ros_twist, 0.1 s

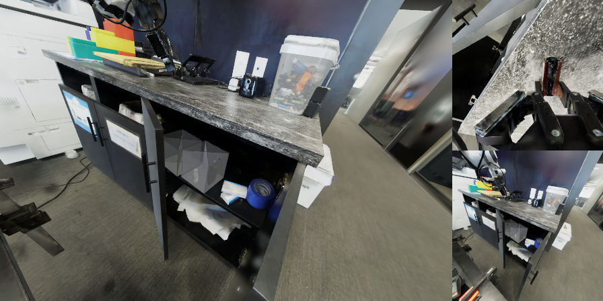R 758 268 80, 25 -32 -91, 78 62 -1, 27. Camera 383 -191 128, 77 38 -52, 53 -83 19

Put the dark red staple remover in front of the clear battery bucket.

twist: {linear: {x: 0.003, y: -0.005, z: 0.001}, angular: {x: 0.00, y: 0.00, z: 0.00}}
gripper: {position: 0.000}
